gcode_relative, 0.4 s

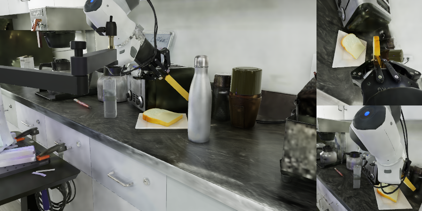R 464 -413 181, 74 -10 -66, 56 -44 70, 12. Camera -230 -1085 332, 67 69 -25, 72 -70 0

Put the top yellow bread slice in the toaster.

G91 G1 X28.9 Y33.8 Z68.0 A-19.7 B4.3 C11.3 S0.0
